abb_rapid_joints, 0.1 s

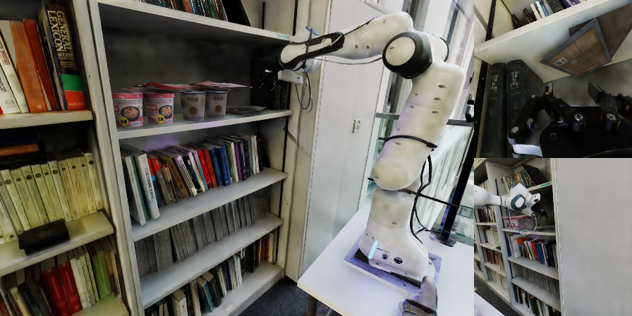R joints -3 -10 -10 -111 7 149 4, 660 -146 569, 73 -10 -67, 28 94 17, 70. Camera -110 861 601, 66 -69 -31, -72 -69 1
MoveAbsJ [-3.4,-10.1,-9.8,-111.1,7.1,149.3,3.9], vmax, fine, tool0;
g_MoveTo 69.8;

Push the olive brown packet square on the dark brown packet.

MoveAbsJ [-5.5,-2.0,-8.2,-104.4,0.4,150.5,20.0], vmax, fine, tool0;
g_MoveTo 69.7;
